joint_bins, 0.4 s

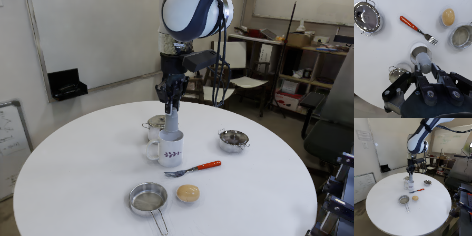R joints 7 36 -4 -105 2 141 -1, 646 39 188, 0 0 -100, -6 100 0, 31. Camera 250 538 489, 53 -71 -46, -78 -62 5

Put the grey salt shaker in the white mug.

128 137 128 130 129 134 127 1
